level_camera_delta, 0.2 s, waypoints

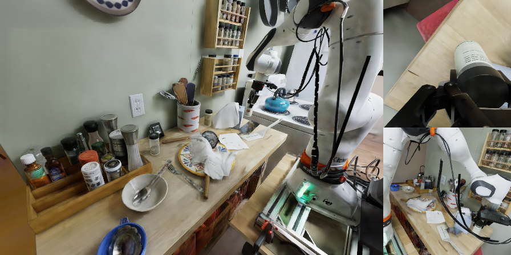R 421 340 1017, -16 99 -1, -13 -3 -99, 50. Camera 473, 2 46 89, 100 -4 0

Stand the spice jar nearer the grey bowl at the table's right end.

R501502518502505498460
